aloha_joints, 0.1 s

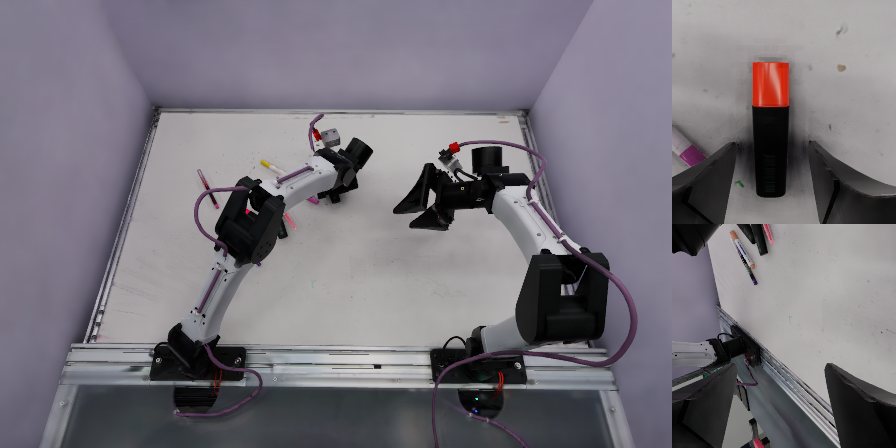R joints 2 85 60 -37 -51 24, 290 -151 174, 25 78 -57, -1 -58 -81, 72. L joints -38 139 113 -41 -32 -52, 462 19 23, 59 20 -78, 33 -94 1, 56. Camera -157 2 954, 48 1 -88, 1 -100 0
[-0.670, 2.428, 1.979, -0.710, -0.550, -0.902, 0.63, 0.042, 1.488, 1.053, -0.652, -0.888, 0.414, 0.81]

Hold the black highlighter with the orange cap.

[-0.682, 2.448, 1.935, -0.659, -0.584, -0.901, 0.63, 0.042, 1.488, 1.053, -0.652, -0.888, 0.414, 0.81]
